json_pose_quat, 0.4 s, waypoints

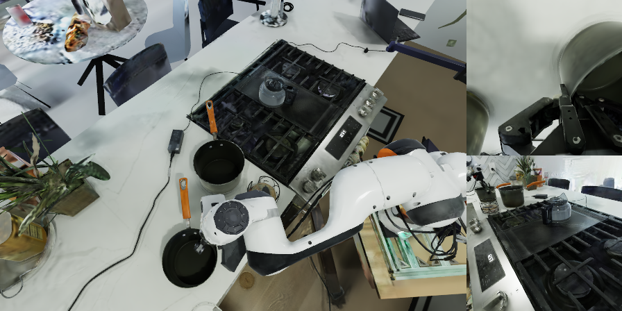R 806 92 87, 25 -11 -96, 59 80 7, 5. Camera 724 268 893, -2 -51 -86, -100 5 0
{"arm": {"position": [0.806, 0.092, 0.087], "rotation": [0.139, 0.315, 0.939, -0.010], "gripper": 0.005}}

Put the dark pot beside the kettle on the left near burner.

{"arm": {"position": [0.804, 0.091, 0.088], "rotation": [0.135, 0.315, 0.939, -0.007], "gripper": 0.000}}
